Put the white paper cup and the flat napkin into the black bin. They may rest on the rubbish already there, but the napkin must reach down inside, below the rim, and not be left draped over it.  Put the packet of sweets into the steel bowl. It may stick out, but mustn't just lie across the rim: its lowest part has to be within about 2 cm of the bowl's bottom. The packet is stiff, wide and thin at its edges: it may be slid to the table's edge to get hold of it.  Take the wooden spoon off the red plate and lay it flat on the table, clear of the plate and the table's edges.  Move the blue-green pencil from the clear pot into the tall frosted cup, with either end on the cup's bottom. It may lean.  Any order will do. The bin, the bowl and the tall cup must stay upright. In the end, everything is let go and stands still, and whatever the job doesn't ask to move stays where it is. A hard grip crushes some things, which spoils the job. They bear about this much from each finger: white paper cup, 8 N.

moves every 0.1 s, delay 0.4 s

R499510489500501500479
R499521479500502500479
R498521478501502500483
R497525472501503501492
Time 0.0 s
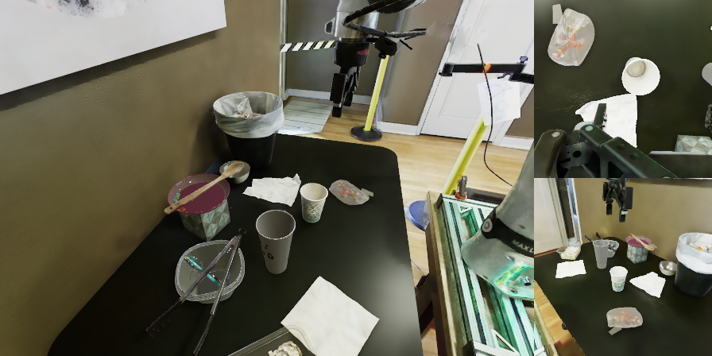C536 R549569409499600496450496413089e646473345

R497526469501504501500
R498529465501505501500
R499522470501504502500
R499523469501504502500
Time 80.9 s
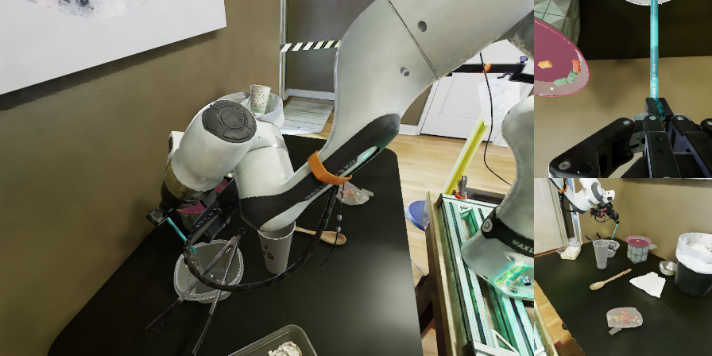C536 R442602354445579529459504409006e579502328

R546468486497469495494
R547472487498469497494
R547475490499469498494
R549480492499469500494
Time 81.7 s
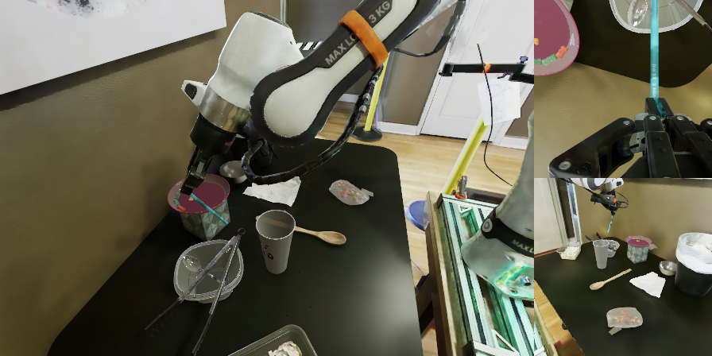C536 R459585353449586491512496401006e597485354

R553497499500472506494
R554500500500473508494
R555502501501474508494
R553503501501475509494
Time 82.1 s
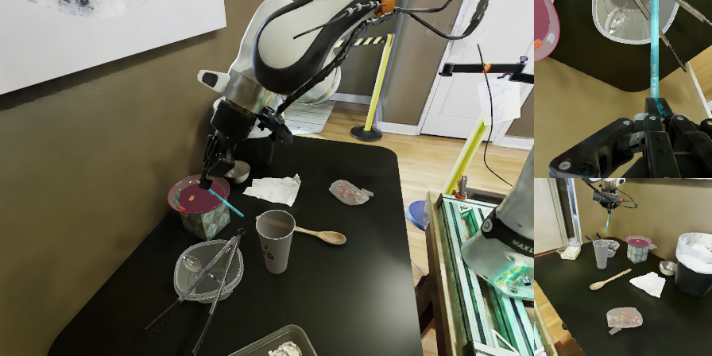C536 R469581352453584471540491409006e605481356

R550504502501478509494
R543504502501482508494
R539505503502486507494
R534505503502489506494
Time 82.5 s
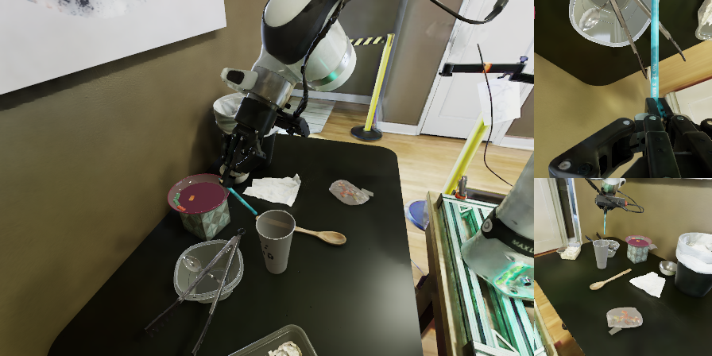C536 R481581351457578455563490423006e612478356

R531505503502491505494
R528504503502492504494
R527504504502493503494
R526505504502494503494
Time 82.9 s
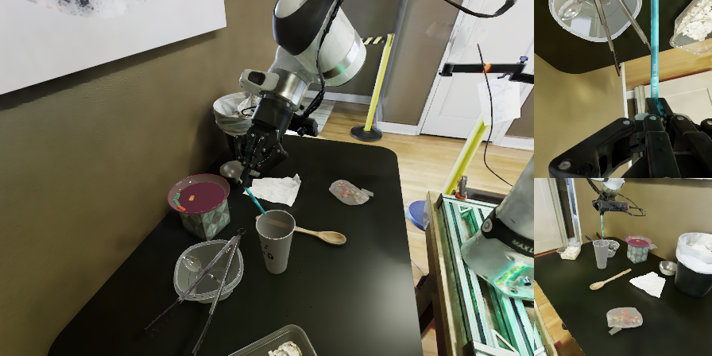C536 R489581351460573444577494437006e615477355

R524505504503495503494
R522505504503496503494
R522505504503496503494
R520504504503498502494
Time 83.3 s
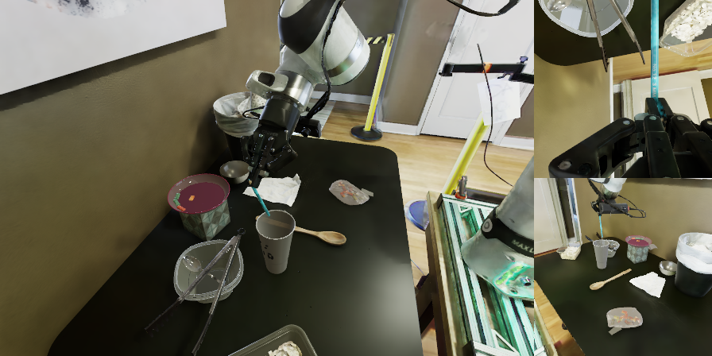C536 R493581351462570440582496443006e616477355

R518505504503499501494
R517505504503499500494
R516505504503500500494
R515505504503500500494
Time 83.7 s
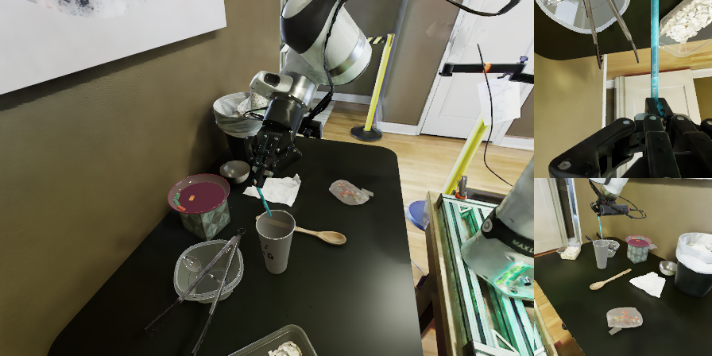C536 R496581351463568437585498447006e617476355

R515505504504500500494
R513504504503500500494
R510502502
R505501501
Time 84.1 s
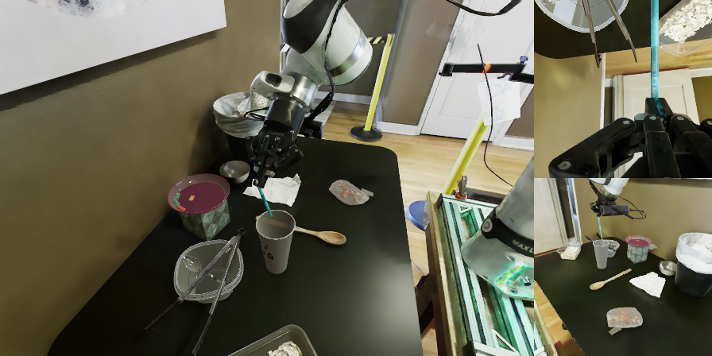C536 R496581351463568437585498448006e617476354

hold
hold
R497500499
R497501500
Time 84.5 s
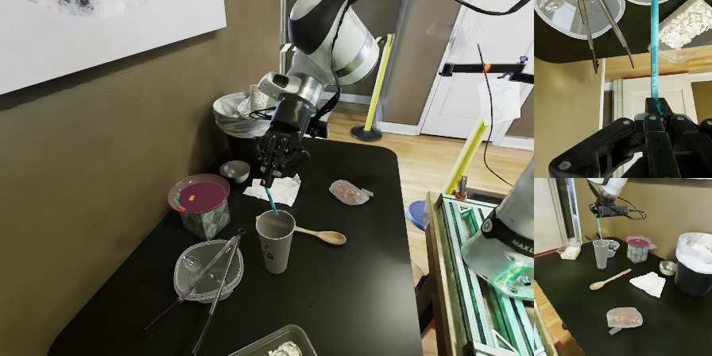C536 R500582352463570438585499448006e619476353

R497501500
R497501501
R497501501
R497501501
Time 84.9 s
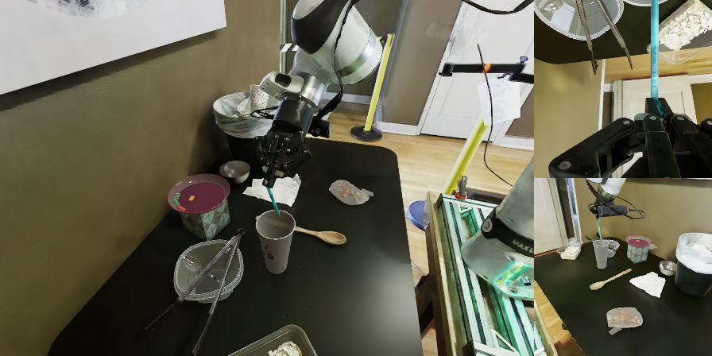C536 R501582352463570439585500448006e620475352

R497501501
R497501501
R497501501
R497501501
R497501500
R497500500
R498499500
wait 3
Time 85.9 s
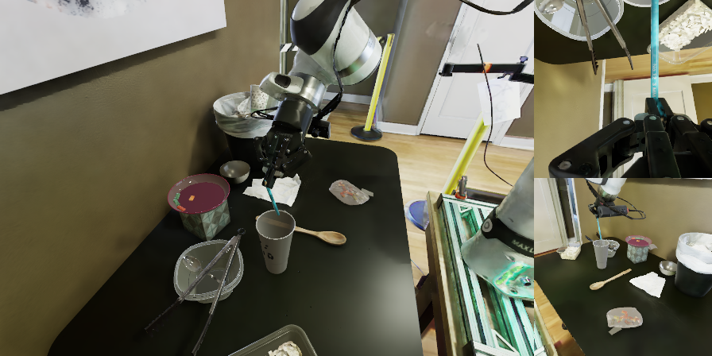C536 R500582352463570439585499448006e620475352

hold
hold
R501514501
R501528502
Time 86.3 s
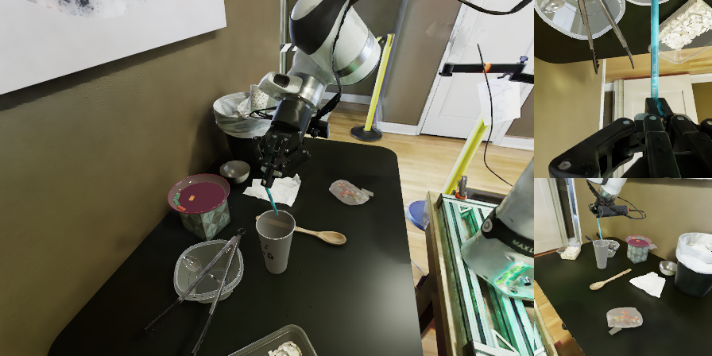C536 R500582352463570439585500448006e619476353

R502542502
R503551501
R504542500
R504542500501499499494
R503542500
R503533499
R503536499
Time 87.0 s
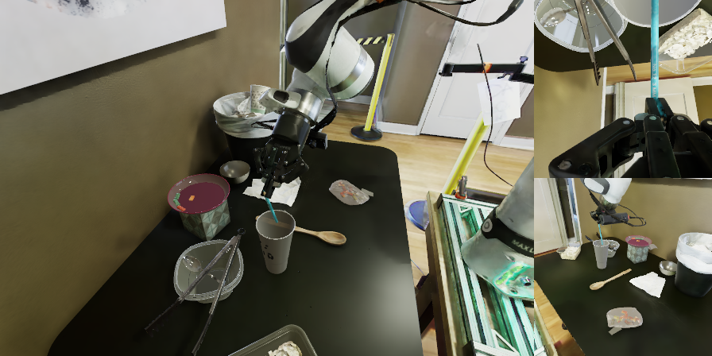C536 R500592353463570439585500447006e615477357

R503537500
R503530500
R502529500
R501526500
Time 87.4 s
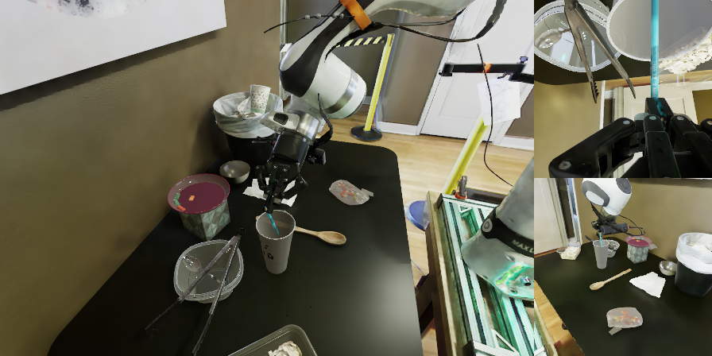C536 R500603354463570439585499448006e609481363

R500522500
R499520500
R498518500
R498515501
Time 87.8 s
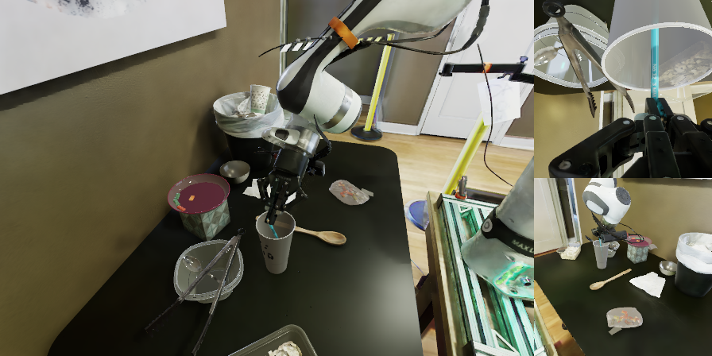C536 R501612354464570439585499448006e605484368

R499513501
R499512501
R499511501
R499510501
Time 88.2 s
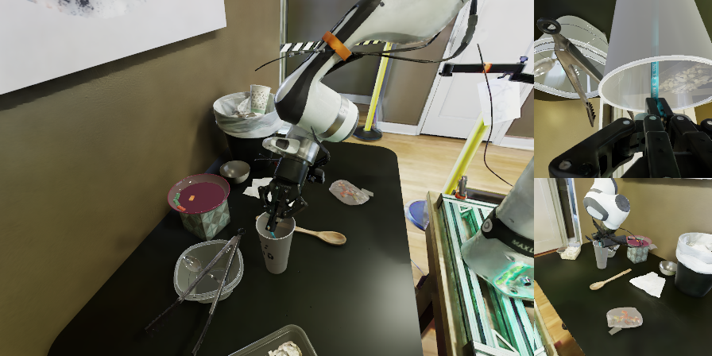C536 R501618354464570439585499448006e602486371

R499509501
R500508501
R500506501
R500505501
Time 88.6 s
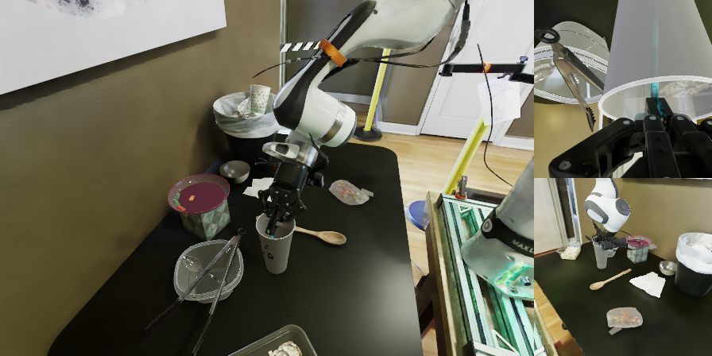C536 R501621354464570439585499448006e600488372

R500503501501500500514
R500503501501500500508
R500503501501500500507
R500503501
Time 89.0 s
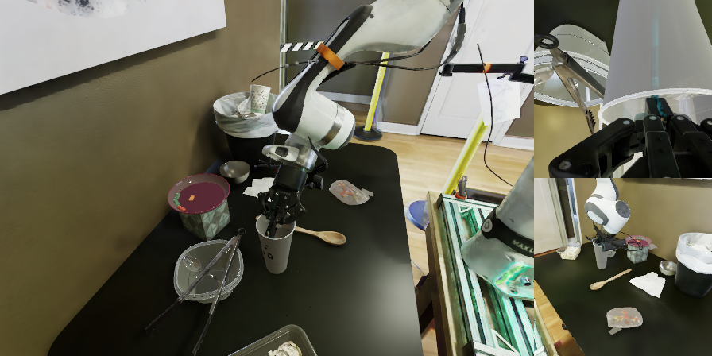C536 R501623354464570439585499448006e599489373

R500502501
hold
hold
hold
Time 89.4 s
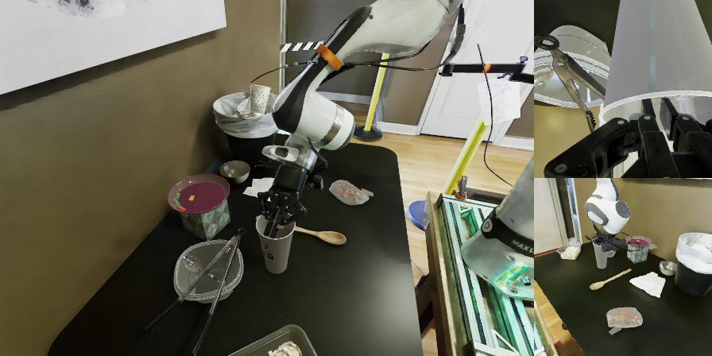C536 R501623354463570439585499448014e599489373

hold
hold
hold
hold
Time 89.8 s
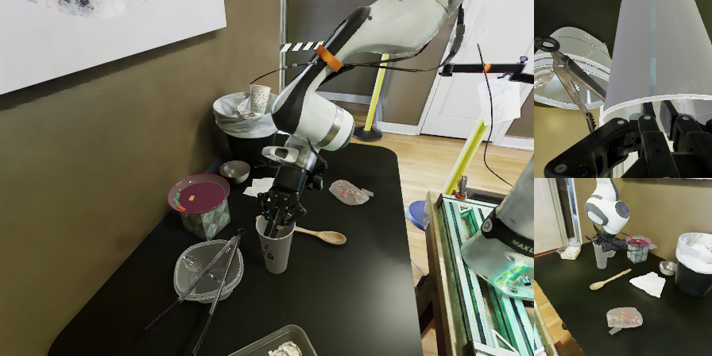C536 R501623354464571439585499448014e599489373

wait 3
R502489501
R503479503
R505466506
R509455508
R518446517499500499540
R528441526500500498540
R537449532500499497540
R542458533500499496540
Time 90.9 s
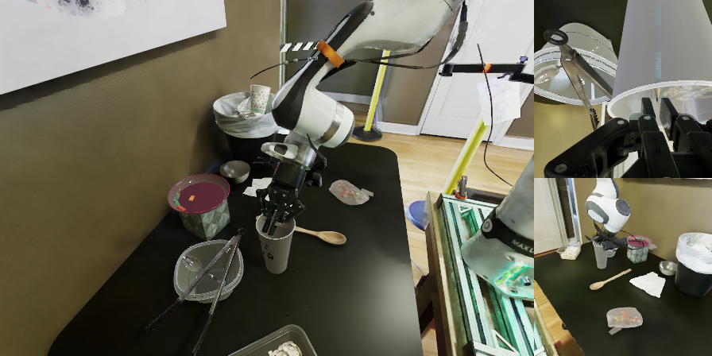C536 R500620355462570440585501448014e601487371

R539473524500499495540
R533484514500499494537
R528492506500499494529
R523495501499498495520
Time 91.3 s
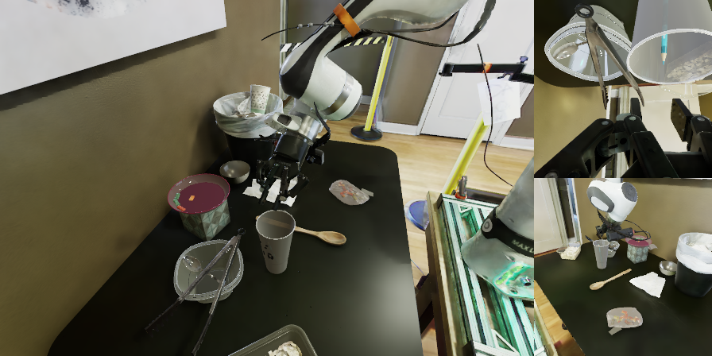C536 R501604364459569440585504447038e608482366

R522495501499498495512
R522495503499498495500
R521495503499499495500
R520495502499499495500
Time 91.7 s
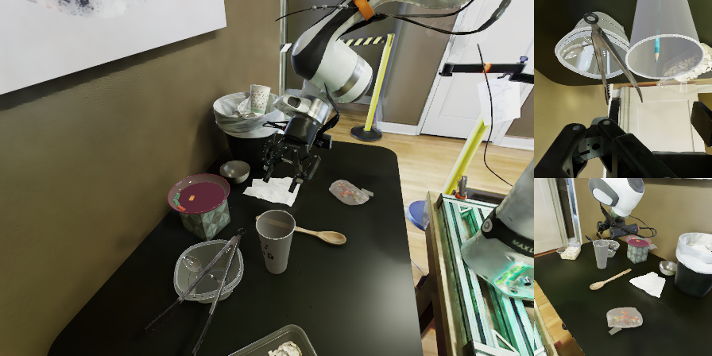C536 R506599371459569441584504447073e614479364

R519495501500499495500
R518496499500499495500
R518496498500499495500
R518497497499498495500
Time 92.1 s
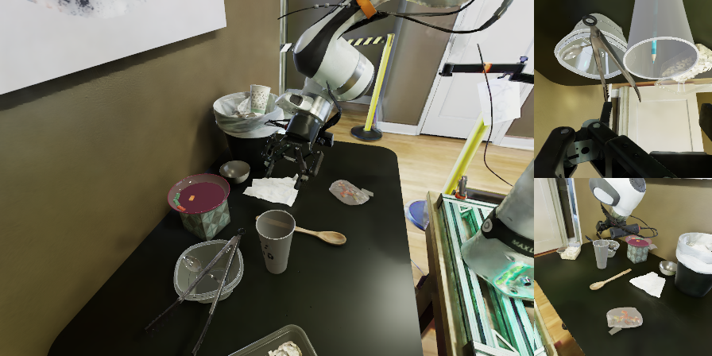C536 R507598372460569440585503447080e614479363

R518498497499498495500
R517498497499499495500
R517498498499499495500
R514498498500499496500
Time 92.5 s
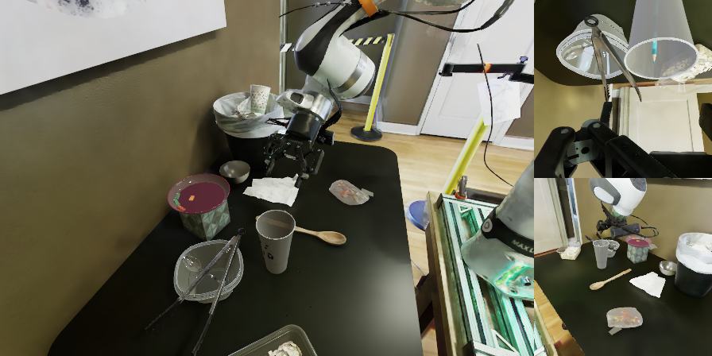C536 R508598373459569441584504447080e615478363

R510498498
R505498498
R501499498
R499500499
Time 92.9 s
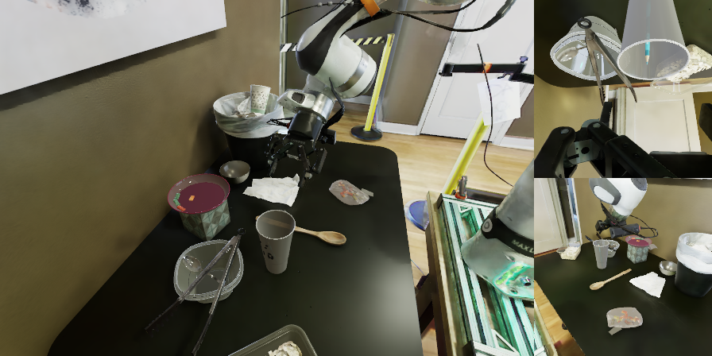C536 R510597373462570440585501447080e616478363

R498501500
R498502500
R498502500
R498502500
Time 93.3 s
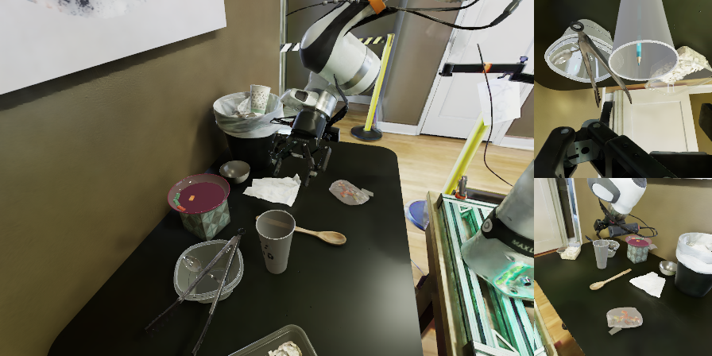C536 R513597372463571440585500448080e617477361

R498502500
R498502501
R498502501
R498502501
R498502501
R498501501
R498501501
R498500501
R498500501
R498499502
R498501503500501500500e499501502
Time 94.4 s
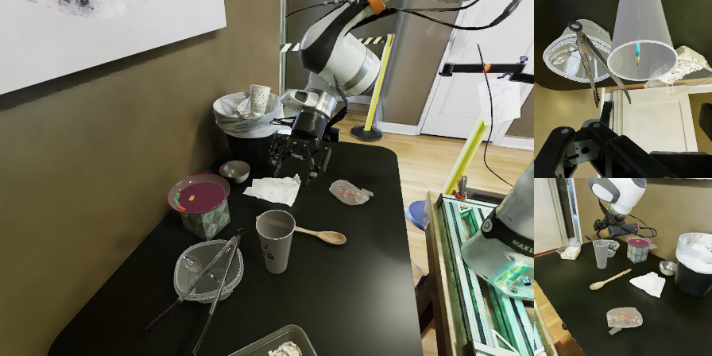C536 R513597372464571440585499448080e617477361

R500506507499505497500e498501504
R503515514498510493500e495503506
R508525521497516488500e492504510
R513535527497521484500e489506512
R520545532496526480500e487508514
R527553536496530476500e484509514
R535559540496534473500e482511514
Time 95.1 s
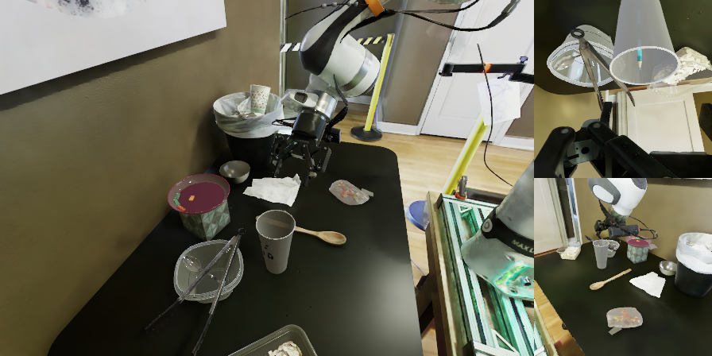C536 R513599374463572441582496444080e616478363

R541563543497537470500e479512513
R548564545498540469500e478513512
R554564547500542469500e476514510
R560561548502543469500e475514507
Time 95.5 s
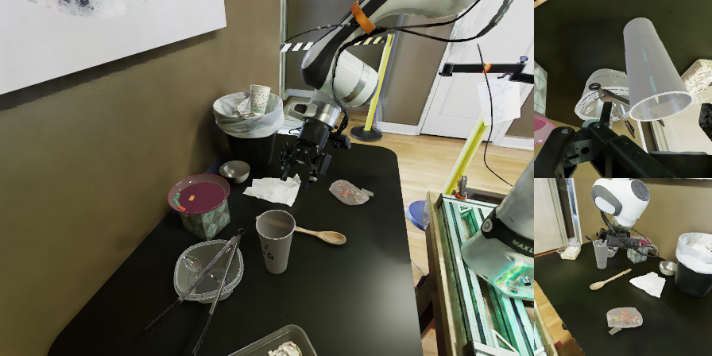C536 R518611385462576448562479425080e613480367

R565556549503544470500e475514505
R568550550506544471500e475514502
R569542550508543473500e475514500
R569534548510540475500e476513497
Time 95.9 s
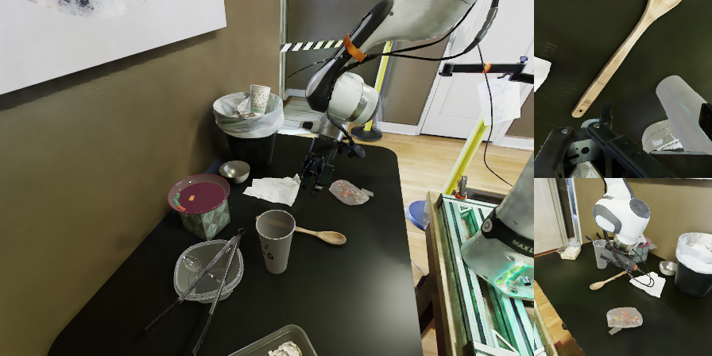C536 R531630400468586460519465408080e606484372

R566526545511537478500e477512495
R561518542512534481500e479511494
R554511538512530484500e482510493
R547506532511526487500e485508492
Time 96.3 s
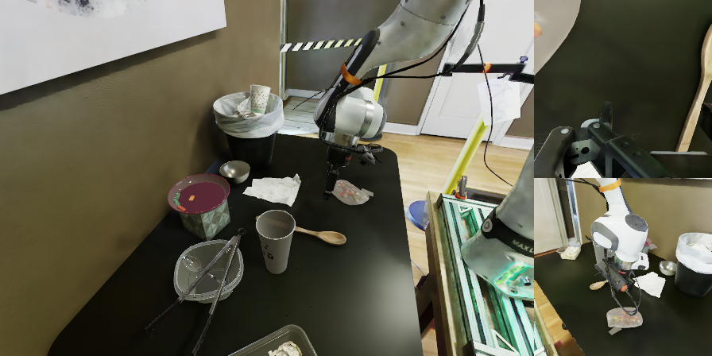C536 R551646416480595477468472410080e599489374

R537502525509520490500e488505492
R527499516507514493500e492503492
R517498509505508496500e495500493
R511497503503505497500
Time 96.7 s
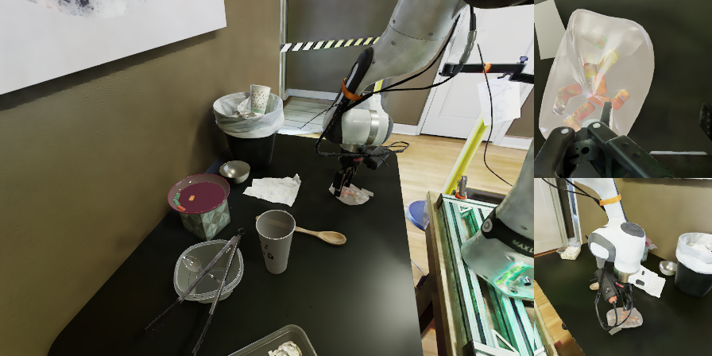C536 R568652430493599492436489424080e593493374

R508496501502503498500
R507496500502503498500
R507496500502503499500
R507496499502502499500
